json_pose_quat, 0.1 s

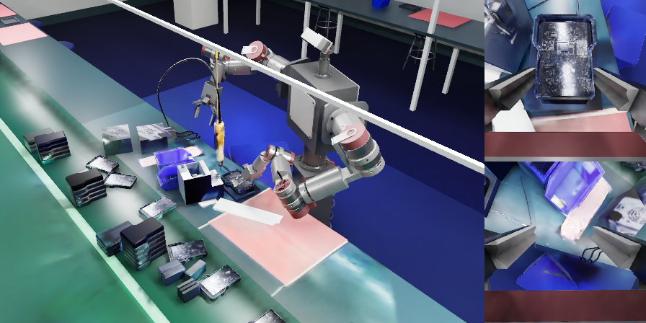R 324 -463 197, 33 1 -94, 62 -76 20, 82. L 245 -119 32, 14 -56 -82, -97 -24 0, 83. Camera 823 1473 1320, -28 -78 -56, -94 34 0
{"right": {"position": [0.324, -0.463, 0.197], "rotation": [0.052, 0.924, 0.343, 0.159], "gripper": 0.082}, "left": {"position": [0.245, -0.119, 0.032], "rotation": [0.185, 0.752, -0.587, 0.236], "gripper": 0.083}}

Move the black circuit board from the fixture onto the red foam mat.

{"right": {"position": [0.324, -0.461, 0.197], "rotation": [0.052, 0.924, 0.344, 0.159]}, "left": {"position": [0.234, -0.083, 0.069], "rotation": [0.183, 0.753, -0.587, 0.235], "gripper": 0.042}}
